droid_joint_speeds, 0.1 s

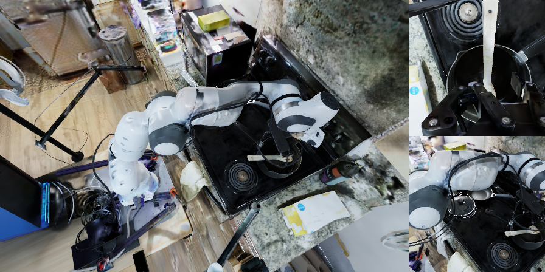R joints -9 28 -13 -76 7 96 -4, 630 -216 251, -12 4 -99, 29 96 0, 48. Camera 178 -382 1045, 21 41 -89, 90 -45 0

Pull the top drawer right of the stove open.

[0.01, -0.14, 0.00, -0.20, 0.08, 0.16, 0.00, 0.45]
